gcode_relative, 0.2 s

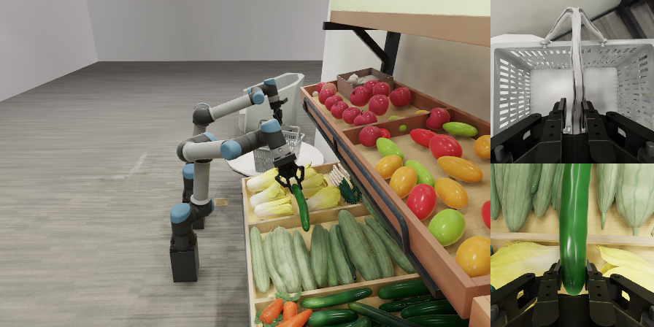R 558 -588 407, 38 -28 -88, -92 -6 -38, 23. L 621 357 370, 27 -14 -95, -44 -90 0, 17. Camera 304 -1731 1091, 3 90 -44, 100 -4 0

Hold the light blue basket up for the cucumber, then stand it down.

T1 G91 G1 X0.0 Y0.0 Z0.0 A0.0 B0.0 C0.0 S0.4
T2 G91 G1 X0.4 Y0.3 Z-0.4 A0.0 B0.0 C0.0 S0.4
